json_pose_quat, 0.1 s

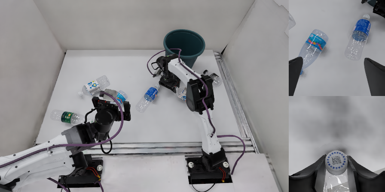R 430 -196 42, 8 -23 -97, 79 -58 20, 29. L 233 116 226, 94 -24 -26, -22 -97 8, 94. Camera -108 11 854, 52 -2 -86, -2 -100 1
{"right": {"position": [0.430, -0.196, 0.042], "rotation": [0.122, 0.890, 0.440, -0.014], "gripper": 0.029}, "left": {"position": [0.233, 0.116, 0.226], "rotation": [0.101, 0.790, -0.064, 0.601], "gripper": 0.094}}

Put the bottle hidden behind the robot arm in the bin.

{"right": {"position": [0.416, -0.164, 0.111], "rotation": [0.135, 0.878, 0.455, 0.060], "gripper": 0.000}}
